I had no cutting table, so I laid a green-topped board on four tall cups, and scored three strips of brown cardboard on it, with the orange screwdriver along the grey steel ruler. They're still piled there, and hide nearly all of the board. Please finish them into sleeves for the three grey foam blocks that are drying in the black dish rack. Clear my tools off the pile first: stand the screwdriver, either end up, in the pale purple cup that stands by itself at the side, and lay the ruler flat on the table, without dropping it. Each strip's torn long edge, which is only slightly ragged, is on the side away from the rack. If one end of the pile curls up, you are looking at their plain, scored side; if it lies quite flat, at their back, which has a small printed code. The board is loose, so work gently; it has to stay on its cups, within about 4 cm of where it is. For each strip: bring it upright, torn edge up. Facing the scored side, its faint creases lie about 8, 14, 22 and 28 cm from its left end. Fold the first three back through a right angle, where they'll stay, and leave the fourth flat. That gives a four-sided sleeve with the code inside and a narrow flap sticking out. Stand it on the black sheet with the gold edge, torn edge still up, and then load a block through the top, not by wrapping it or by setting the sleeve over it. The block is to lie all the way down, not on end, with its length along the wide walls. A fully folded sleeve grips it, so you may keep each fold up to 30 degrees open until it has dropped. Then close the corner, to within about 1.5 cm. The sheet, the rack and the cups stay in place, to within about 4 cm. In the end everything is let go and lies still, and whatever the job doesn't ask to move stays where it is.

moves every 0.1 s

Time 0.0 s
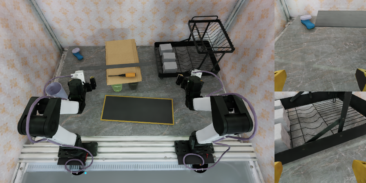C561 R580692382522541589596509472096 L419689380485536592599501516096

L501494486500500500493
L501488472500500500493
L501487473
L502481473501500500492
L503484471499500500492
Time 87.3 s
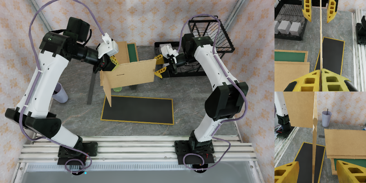C561 R518638357406531487485496599052 L482623349578561512517498402002

R499496495493500503500
R500498497495500501500
hold
hold
hold
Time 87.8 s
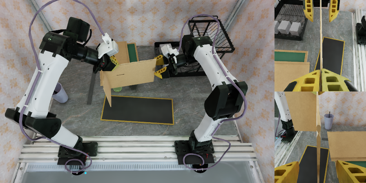C561 R518637355405528485484501599052 L482623349578561512517498402002

hold
hold
R500500501501500500460
R500501501501500499460
R500501501501500499467
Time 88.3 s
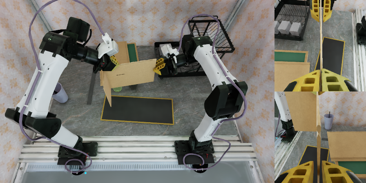C561 R518637355405528485484501599008 L482623349578561512517498401002

R500501501500500499487
hold
hold
hold
R504501499501508500499 L500499513501493501498
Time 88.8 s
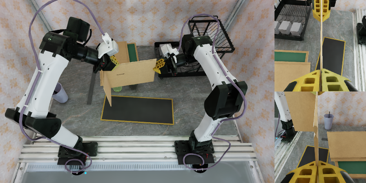C561 R518637356405528485485502599002 L482623350578561513518498402002

R507501499501515500499 L501498526502486502498
R510500498501522499499 L504497529503485501498
R511496503503525498498 L507494531505486500498
R511496511503528498498 L507494530505488500498
R510498516503530498498 L507496530505488500498
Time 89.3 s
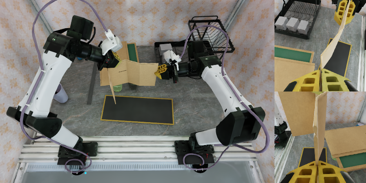C561 R520638350404528504505504600002 L484623355575562522530497405002

R510499518502532498498 L507496530505488500498
R509497518503533498498 L506494528506488500498
R509497518503534499498 L505493528506488500498
R508498517503534499498 L505494529505488500498
R509499518503534500498 L505494529505488500498
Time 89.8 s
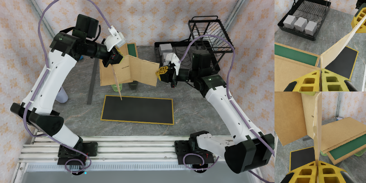C561 R520638350410530532535504594002 L487624362572562530541495409002

R510498518503535500498 L506492529506489500498
R510496519504536500498 L507489527507489500498
R511495519505536500498 L507488526507490500498
R512496520505537500498 L508488525507490500498
R514498521504538500498 L508489525507491501498
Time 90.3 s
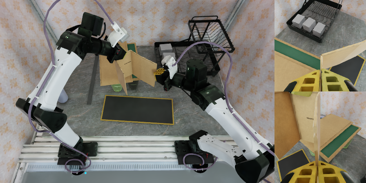C561 R518638351424532557561503579002 L489624369568562538553495415002

R514498522504539500498 L509489524507491501498
R516498522505539501498 L510489523508491501498
R517499523505540501498 L510489522508492501498
R518499523505540501498 L510489522508492501498
R517498524505540501498 L510489523508492501498
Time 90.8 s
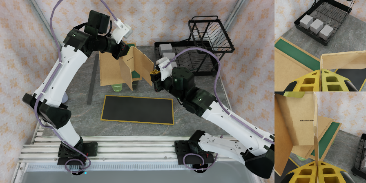C561 R516638353447532579583502555002 L492625375563563545562495421002

R516495523505539501498 L510488523508492500498
R516491523506539501498 L510486523508492500498
R515489522506538501498 L511483522508492500498
R516492520505537500498 L513483519509494499498
R517492516505534501498 L513483515508496499498
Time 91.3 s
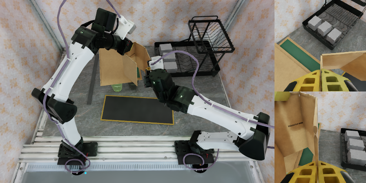C561 R514639359480532592598500522002 L494626382557563552570495429002

R518493512505529501498 L512484511508498499498
R518492508505522501498 L513486507507501500498
R516493505504517501498 L511489502506503501498
R513492504504513501498 L509490499505504501498
R510493504503511501498 L507493497504505502498
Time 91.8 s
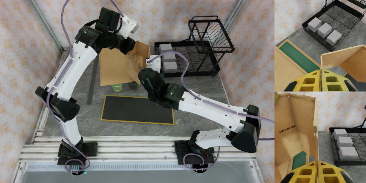C561 R515639362496531595600499504002 L497625383557563553571496429002

R509493503503509501498 L507493498504505502498
R509493502503508501498 L507493499504505502498
R509493501504507500498 L507493499504505501498
R509493501504506500498 L506493499504505501498
R509493501504506500498 L506493499504505501498
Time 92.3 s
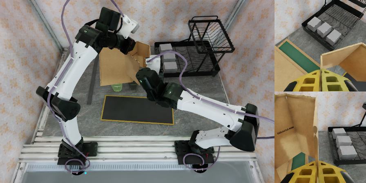C561 R515639362499532595600499502002 L497625382557564552570496429002

R509493502504506500498 L506493499504504501498
R508493502504505500498 L505494499504504501498
R506494501503504500498 L502495499503502501498
R504496501502502500498 L500497501
R503497501 L499499502
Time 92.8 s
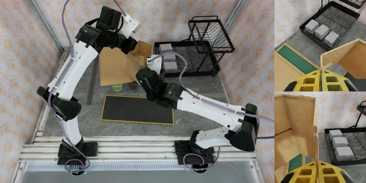C561 R517638362503529596600499497002 L499623381559562551567498426002

R502498500 L498500502
L498501503
L498501503
L498501502
L499501502
L499502502
L499501502
L499502502
L499502502
L499502502
L499502502
L499502502
L499502501
L499502501
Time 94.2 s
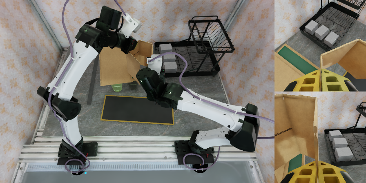C561 R517637362503529596600499497002 L499623381559562552567498425002

L499502501
L499502501
L499502501
R499500499 L499502501
R498500497 L499502501
R498500498 L499502501
R499500498 L499502501
R499500498
R499500498
R499500498
R499500498
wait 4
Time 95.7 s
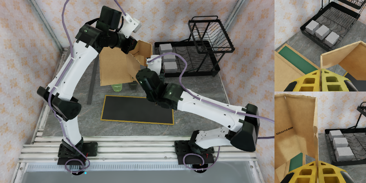C561 R517638362502529596600499498002 L499623382559562552567499426002

hold
hold
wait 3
R501499501500500500517
R501499501500500500517
R500499501500500501513
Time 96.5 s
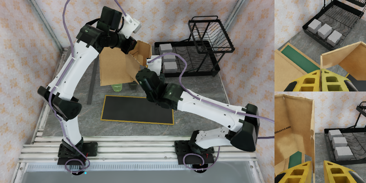C561 R517638361503529596600498497018 L498624383556563553568502427002

R499498501 L503498496499502497498
R499498501 L503496495499502497498
R499498501 L503494495499502496498
R498498490 L503490495500502496498
R498498479 L503490496500501496498
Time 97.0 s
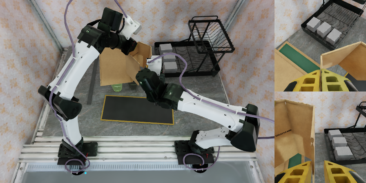C561 R517638360503529596600498498018 L499626382557564552567501426002

R510499471499499501505 L502490497501501497498
R523501468497499500505 L501491498
R525505477497501499500 L500491498
R532511488495501497509 L500491499
R536517498493499495509 L499491499
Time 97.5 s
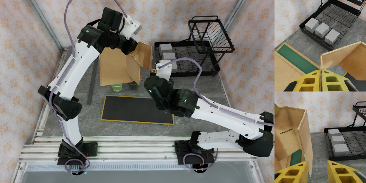C561 R524633351500529596600503499029 L499625382558563551566499425002

R542520502491497494505 L499493499
R530517502492496495500 L499497499
R525516501491493495509 L509498492500502499498
R523520502490491494509 L519499484500505500498
R532522503488491494505 L527499478501508500498
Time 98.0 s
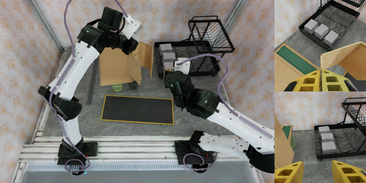C561 R542633352502534594600503497039 L501624380560563550565499424002

R521519500490491495500 L525499480501507500498
R518517500490489496509 L525500480501507500498
R519520502489488495509 L525500481501507500498
R528520503488488496505 L529501478501509500498
R516518500490488497500 L524501482501507500498
